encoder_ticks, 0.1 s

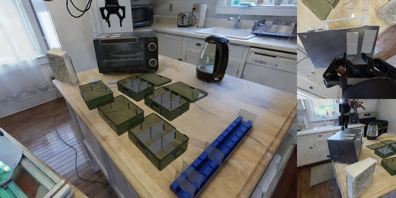R joints -9 49 37 -51 -26 96 -10, 760 129 260, 6 3 -100, -49 87 -1, 66. Camera 9 -560 384, 71 45 -54, 52 -85 -4
1943,2600,2466,1464,1750,3142,1934,66

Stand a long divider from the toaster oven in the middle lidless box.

1953,2617,2460,1484,1747,3123,1925,66
